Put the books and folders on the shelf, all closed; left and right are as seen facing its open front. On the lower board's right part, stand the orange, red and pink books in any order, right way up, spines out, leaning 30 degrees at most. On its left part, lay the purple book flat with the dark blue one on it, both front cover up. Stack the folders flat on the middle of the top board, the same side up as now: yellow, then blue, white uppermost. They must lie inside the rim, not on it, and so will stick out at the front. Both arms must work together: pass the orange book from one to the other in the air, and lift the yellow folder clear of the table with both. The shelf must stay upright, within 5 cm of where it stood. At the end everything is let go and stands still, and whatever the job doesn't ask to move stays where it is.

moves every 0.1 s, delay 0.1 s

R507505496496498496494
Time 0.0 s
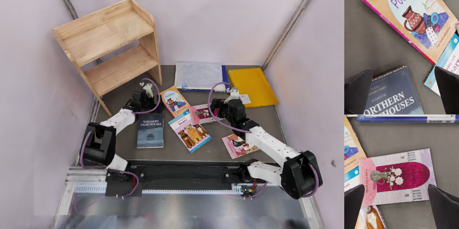C561 R556702375482545587598519511089 L474715383542563565590467473088

R515510492493496492495
R534521479484491484500
R549526468477486478500
R559528455470482477500
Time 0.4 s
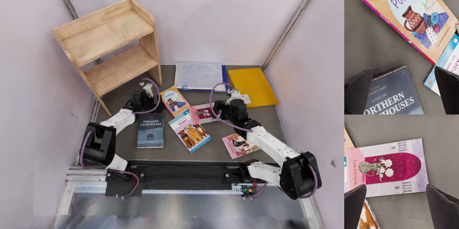C561 R563708372484556582599513510084 L474715383542563565590467473088

R561526447466479479500
R550521446468479485500
R541519447471479490500
R525514458478482495500
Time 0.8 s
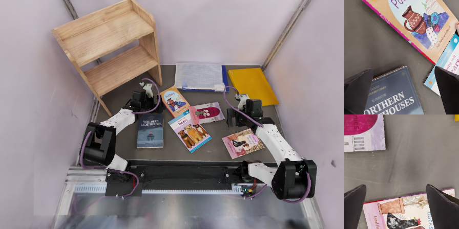C561 R584717358491580559599499517084 L474715383542563565590467473088

R514508469484484497500
R504499484491488499500
R500494494497491500500
R498491501500494500500
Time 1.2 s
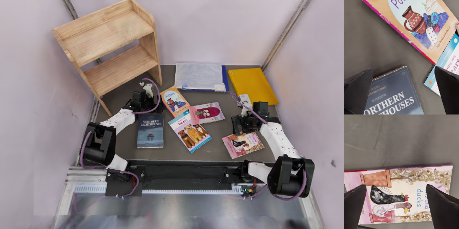C561 R590722348488590543596500527084 L474715383542563565590467473088

R498491503501495500500
R498491504501496500500
R499491504501497501500
R499492505502497501500
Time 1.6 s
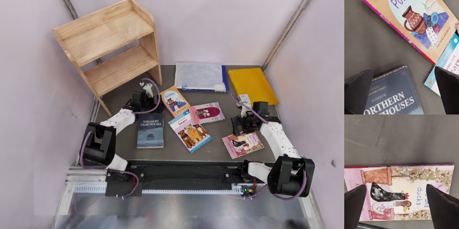C561 R590721348487590541596500530084 L474715383542563565590467473088

R499496502
R499499500
hold
hold
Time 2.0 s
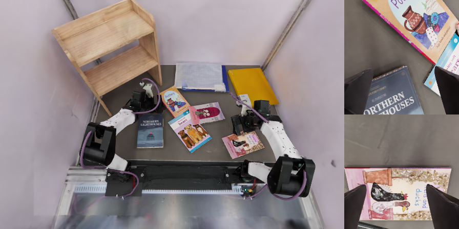C561 R590720349485589542595501532084 L474715383542563565590467473088

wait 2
R499505508
R497510515
R495516520
R495519524
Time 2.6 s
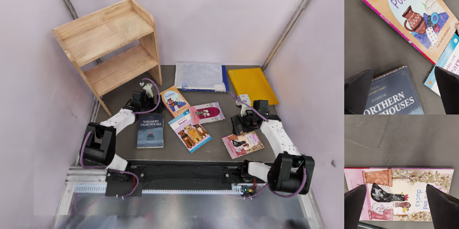C561 R589722349485591539595502532084 L474715383542563565590467473088

R495518523504501499500
R496519519504501499500
R498519512504502499500
R499519505503502499500
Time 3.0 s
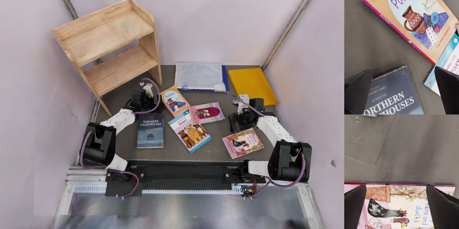C561 R588726354484590539594503533084 L474715383542563565590467473088

R500519499
R500519497
R500518496
R500517496
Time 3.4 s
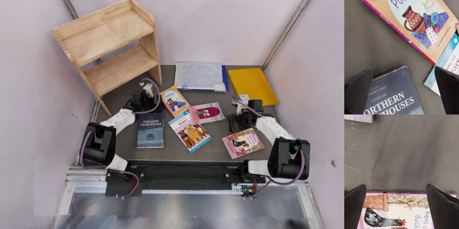C561 R588730356484589542594502533084 L474715383542563565590467473088

R500515496
R500513496
R500512496
R500511495
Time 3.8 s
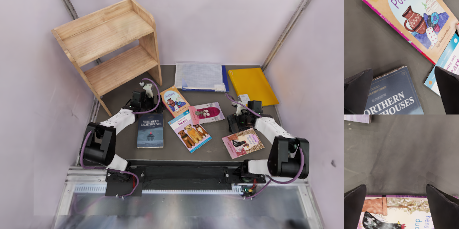C561 R588731356484589543594501533084 L474715383542563565590467473088

R500511494
R500510494
R500510493
R500509494
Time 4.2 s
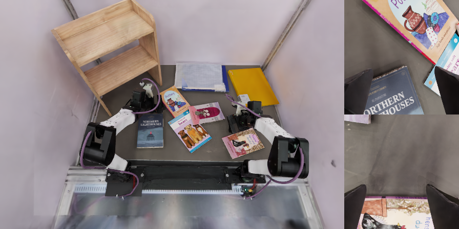C561 R588732356484589543594501533084 L474715383542563565590467473088

R500505497
R500502500
R500502498
R500502498
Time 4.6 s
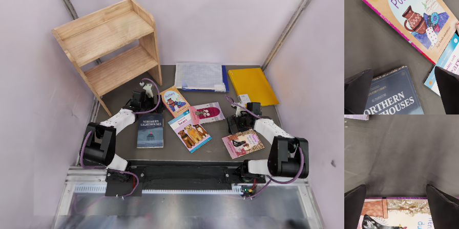C561 R588733355485589543595501532084 L474715383542563565590467473088

R500502498
R500502498
R500502498
R500502497
R500502497
R500502498
R500502498
R503503492499501500500
R507504486
R512504481499505500500
R516504475497508500500
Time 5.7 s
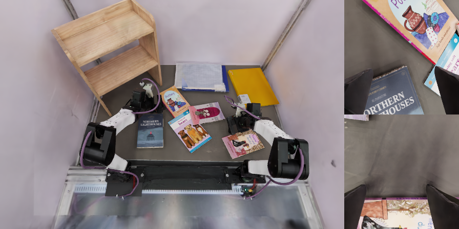C561 R588733355485588545595500531084 L474715383542563565590467473088

R525504465495515500500
R530504457494519500500
R529504454493520500500
R524504455493518501500
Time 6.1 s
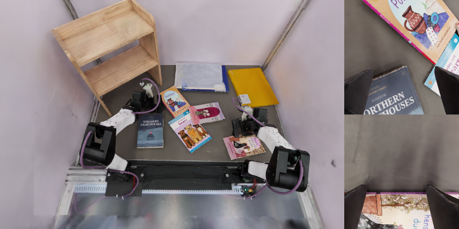C561 R595733349491586550598499518084 L474715383542563565590467473088

R516504461492514501500
R511504466493511501500
R506504472493508501500
R503503476493506501500
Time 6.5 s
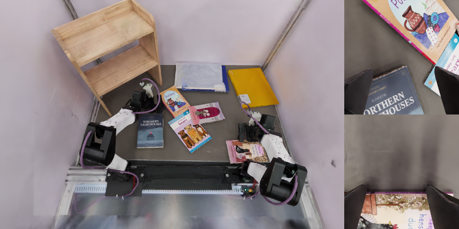C561 R601733342498587550600499505084 L474715383542563565590467473088

R501502480493504502500
R500501483493502502500
R500499486494502501500
R499497488494501501500
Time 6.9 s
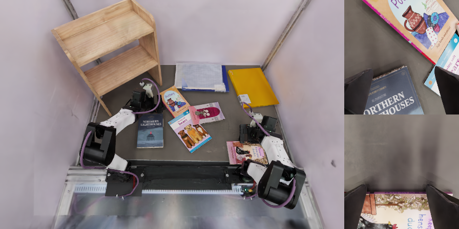C561 R602733340500587550600500501084 L474715383542563565590467473088

R499493492494501501500
R499488496494501501500
R500477497494501501486
R500466501496501501486
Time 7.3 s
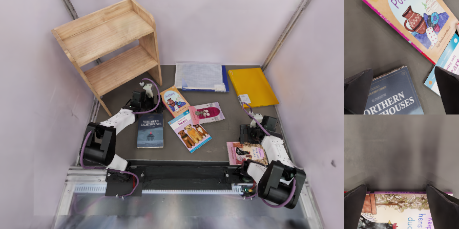C561 R602733338500589547600500500082 L474715383542563565590467473088

R504465496497505506489
R508470489496509512500
R511477475494516520500
R510480468493520527500
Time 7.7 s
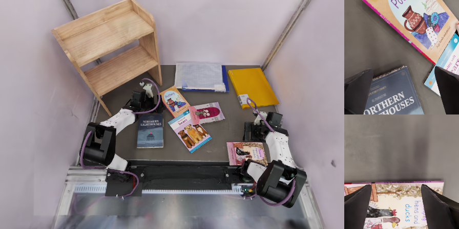C561 R605727337499591542600505492070 L474715383542563565590467473088

R505480467495522530460
R501480468498522532460
R499479470502524531472
R498479472504525531500
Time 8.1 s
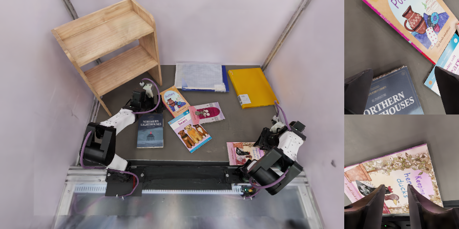C561 R610726325488592537587528460031 L474715383542563565590467473088

R498478475507526529500
R499477477510527527500
R500477478512528524500
R502476479514529521500
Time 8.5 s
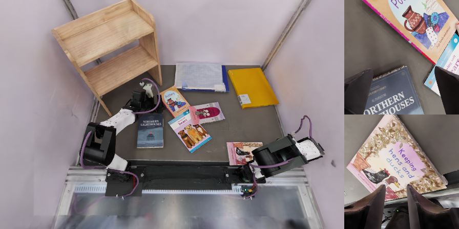C561 R612724314477587544558548434030 L474715383542563565590467473088

R503477480516529518500
R505477481518529515500
R506478482519527510500
R507479483520526506500
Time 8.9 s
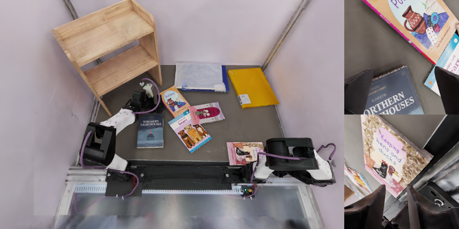C561 R613723305480578560521563425030 L474715383542563565590467473088

R508481487519521501500
R508483490518517498500
R507483495515511496500
R506483498512508496500
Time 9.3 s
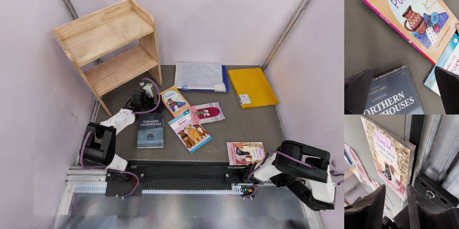C561 R615723299493570571501572430030 L474715383542563565590467473088

R505483502510505497500
R504482504508503498500
R504482505508502499500
R503482505507502499500
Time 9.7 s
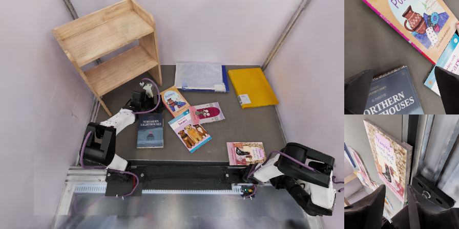C561 R615724297498567575499575433030 L474715383542563565590467473088

R503482505507502499500
R503482505507502499500
R503483505506502500500
R502486504505501500500
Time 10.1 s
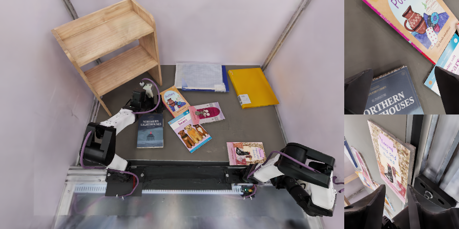C561 R616722298500565576500576435030 L474715383542563565590467473088

R499490504504501501500
R497494503502500502500
R497497502
hold
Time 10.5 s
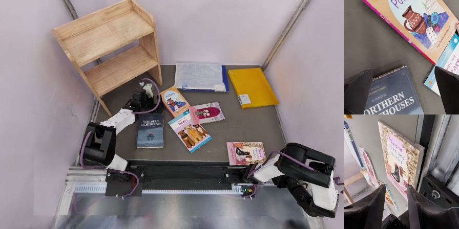C561 R617719299501561579499579439030 L474715383542563565590467473088

hold
hold
hold
hold
R500501499
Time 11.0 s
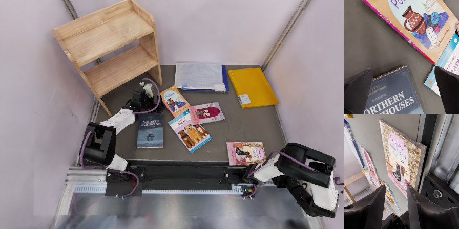C561 R616719299500561579499579439030 L474715383542563565590467473088

R500501499
R500502499
R500502499
R500502499
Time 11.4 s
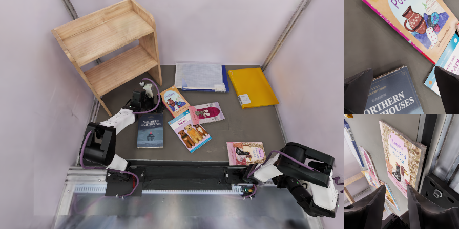C561 R616718299501561579499579439030 L474715383542563565590467473088

R501509500 L506493501501502495500
R502516501 L512486502501504490500
R502524502 L527466503503511477500
R499530505 L540447505505516466500
